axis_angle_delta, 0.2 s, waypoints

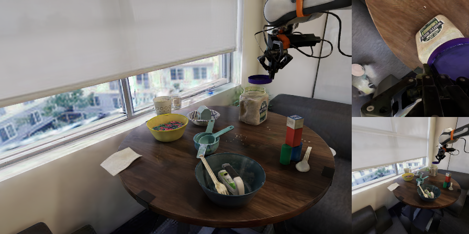R 661 -258 209, 16 -15 -98, 71 71 0, 4. Camera 292 604 423, 69 -61 -39, -69 -72 -9

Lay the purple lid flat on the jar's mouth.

position: 2.7 -1.0 -0.6; rotation: -0.71 -0.34 0.62 0.7; gripper: 0.0
